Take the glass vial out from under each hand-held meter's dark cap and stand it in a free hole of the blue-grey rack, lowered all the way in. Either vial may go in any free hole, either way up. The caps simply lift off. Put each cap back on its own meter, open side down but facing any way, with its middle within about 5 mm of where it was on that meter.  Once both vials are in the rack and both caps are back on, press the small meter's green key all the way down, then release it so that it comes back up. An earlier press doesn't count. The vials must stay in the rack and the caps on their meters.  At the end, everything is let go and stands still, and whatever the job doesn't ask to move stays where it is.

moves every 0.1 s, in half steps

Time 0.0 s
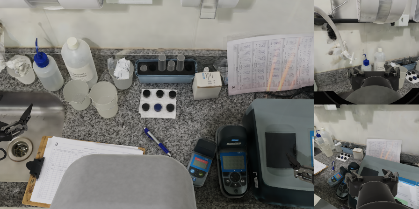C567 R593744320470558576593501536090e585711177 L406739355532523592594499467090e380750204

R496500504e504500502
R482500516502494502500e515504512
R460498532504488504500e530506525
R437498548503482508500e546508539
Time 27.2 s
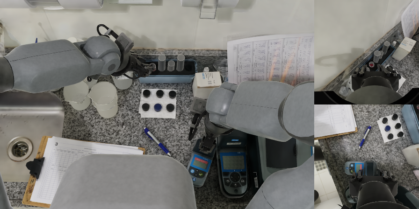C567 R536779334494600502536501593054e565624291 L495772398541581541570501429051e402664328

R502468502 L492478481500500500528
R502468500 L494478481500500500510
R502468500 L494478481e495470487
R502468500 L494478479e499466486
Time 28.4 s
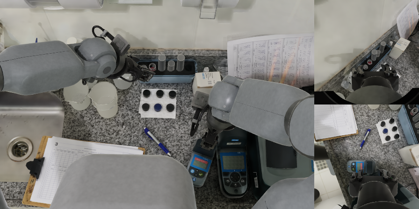C567 R536771334494600502536500593054e565620284 L493766394541581541570501429070e400658325

hold
R493496511500500504500e504502502
R479484542503496514500e524512503
R469464583507494527500e552524499
R474444612510492537500e577538496
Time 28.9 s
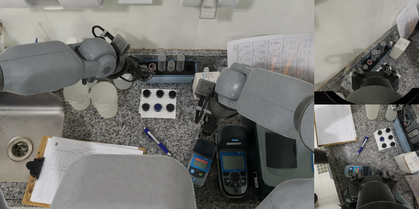C567 R532766343481598503531503595054e571623284 L493766394541581541570501429070e400658325

R497428626514488542500e593552494
R537420623514488540500e600564488
R579424607512488535500e600572482
R616436581511490527500e595576478
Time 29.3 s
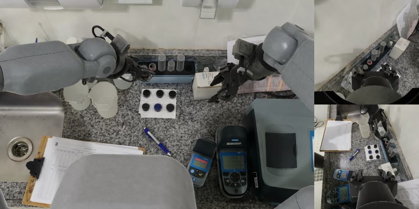C567 R542751364457590506518502598054e589635281 L493766394541581541570501429070e400658325

R641456551508494519500e585574475
R642476525505496513500e571568473
R622492507503498506500e553556477
R576498500e532536483
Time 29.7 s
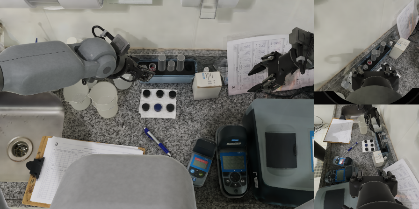C567 R567746367451587506514501599054e601646277 L493766394541581541570501429070e400658325

R530498501e513516493
R506498503
hold
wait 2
L517500490500508500500e504502502
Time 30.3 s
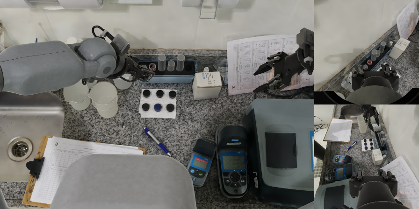C567 R569746367450587507514500599054e603647276 L494766394542581541570501428070e400658325

L567500459502524496500e515512512
L628500415503544492500e532524521
L671500365501560488500e543536529
L682492336503568486500e549544529
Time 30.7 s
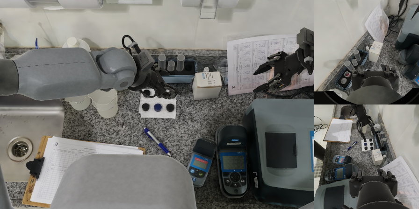C567 R569746367450586507514500599054e603648276 L520766375558577527542500409070e406663329

L670486321504568484500e551546528
L645478324502562484500e548544523
L606478352501550486500e538538518
L562482408501532490500e523524510
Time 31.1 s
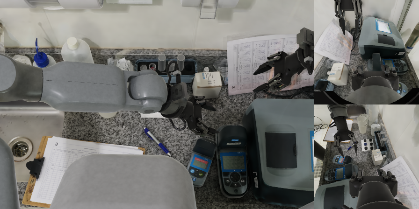C567 R569746367450586507514500599054e603648276 L545762343571571502503500400070e414670333

L524494462500512496500e510510505
L507498493
L502500496
L502500496
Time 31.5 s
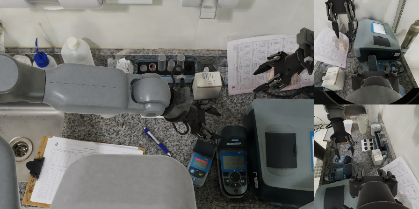C567 R569746367450586507514500599054e603648276 L547762341572570501500501400070e416672334

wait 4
L520522498
L541544496500502500500
L539544496
L530536505
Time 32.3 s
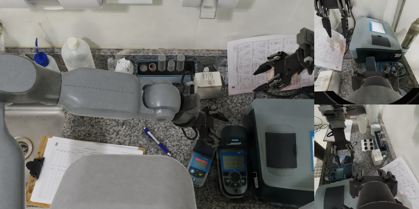C567 R569746367450586507514500599054e603648276 L554768339572570499499500400070e422677335

L531534509e523550508
L532536505e523558508
L534534504
L520518504500500500492
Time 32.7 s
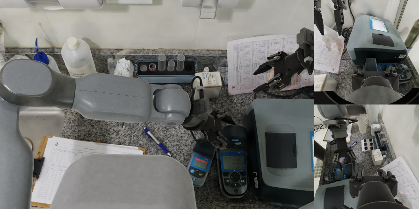C567 R569746367450586507514500599054e603648276 L560775339572570499499500400069e427685337

L505506507500500500492
L499500508500500500484
L497500506500500500484
L497502506500498500484
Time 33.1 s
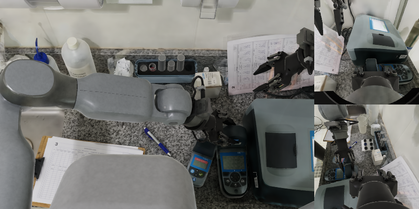C567 R569746367450586507514500599054e603648276 L561775339572570499498500400051e428686337

L498502504500498502484
L498502502500500502484
L500500502500500500484
L500500502500500500484
